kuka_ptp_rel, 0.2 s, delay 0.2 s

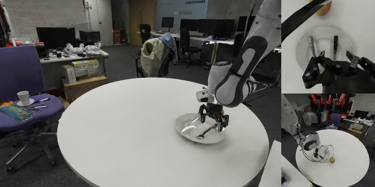R joints -22 20 -2 -146 -18 168 -89, 410 -182 38, -1 -8 -100, -99 14 -1, 87. Camera 179 568 566, 63 -64 -43, -72 -70 0

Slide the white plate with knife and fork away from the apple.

PTP_REL {A1 -3.69, A2 -2.85, A3 3.11, A4 0.50, A5 3.19, A6 -3.30, A7 -4.78}
